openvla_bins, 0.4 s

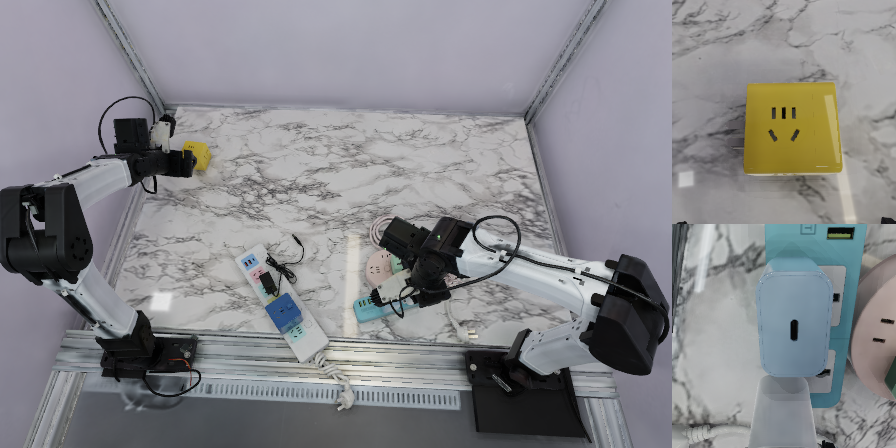R 176 146 798, 2 47 88, -30 -84 46, 26. L -417 -172 979, 10 -25 96, 99 13 -7, 83. Camera 872, -1 -47 -88

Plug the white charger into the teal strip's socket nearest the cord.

128 129 128 128 128 128 0 128 128 128 127 128 128 226
